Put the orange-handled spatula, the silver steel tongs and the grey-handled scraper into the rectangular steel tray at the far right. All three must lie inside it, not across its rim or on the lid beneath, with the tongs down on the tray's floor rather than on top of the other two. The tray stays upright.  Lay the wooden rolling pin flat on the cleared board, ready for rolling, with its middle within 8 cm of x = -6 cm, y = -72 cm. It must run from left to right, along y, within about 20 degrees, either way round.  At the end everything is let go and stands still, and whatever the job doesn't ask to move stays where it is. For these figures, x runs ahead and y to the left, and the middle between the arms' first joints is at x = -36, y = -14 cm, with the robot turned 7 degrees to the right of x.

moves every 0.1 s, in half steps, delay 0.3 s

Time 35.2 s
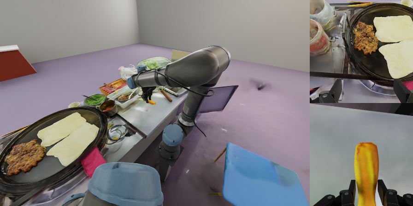C541 R484649426514599491448499415041 L345577262462587532566501575088

R514486579500478506490
R519488587500476506490
R527486596500472506490
R534488604500472506490
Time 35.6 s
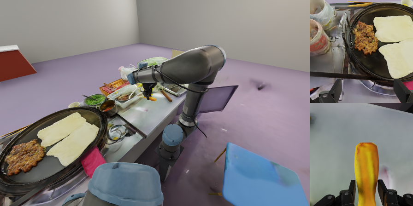C541 R485647435513599491455498411041 L345577262462587532566501575088

R543490609501470504490
R553492616501468504490
R561494620501466504490
R574494622501466504490
